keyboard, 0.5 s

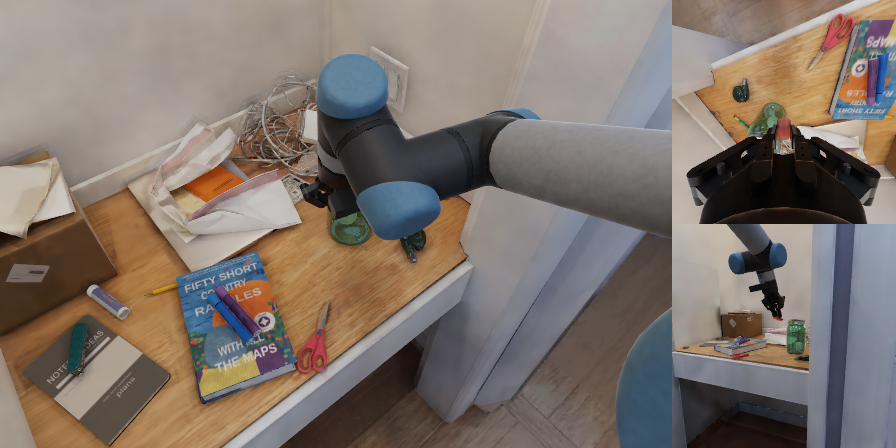R 9 563 523, -3 95 31, -93 9 -36, 20. Camera 759, 0 76 64, 100 0 0

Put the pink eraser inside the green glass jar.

> d13 f28 w58 k8 q4 l4 x20
